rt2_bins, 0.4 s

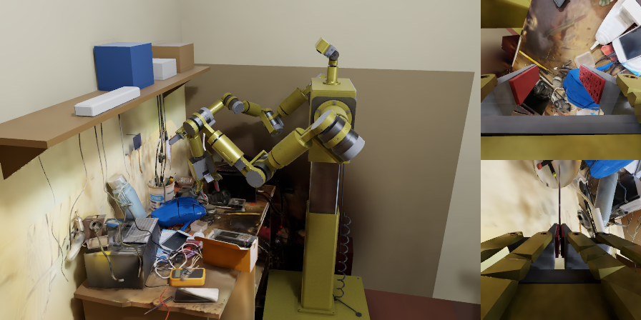R 716 -78 324, 68 53 -50, -56 82 11, 2. L 479 180 192, -11 -39 -91, 77 56 -32, 60. Camera 126 1768 928, 13 -93 -34, -99 -14 0

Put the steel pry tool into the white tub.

0 134 124 124 114 117 129 255 128 128 128 128 128 128 65
